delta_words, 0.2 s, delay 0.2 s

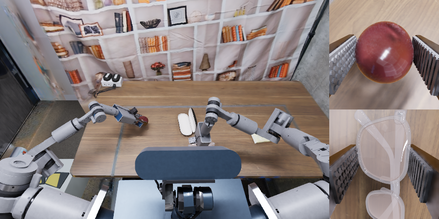R 165 871 539, -3 98 21, -7 -21 98, 46. L -126 844 703, 55 74 38, 56 0 -83, 53. Camera 917, 0 73 68, 100 0 0

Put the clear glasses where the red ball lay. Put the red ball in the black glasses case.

R up 40 away 5 tipaway 0 close 6 L right 112 up 12 away 3 tipaway 0 close 5
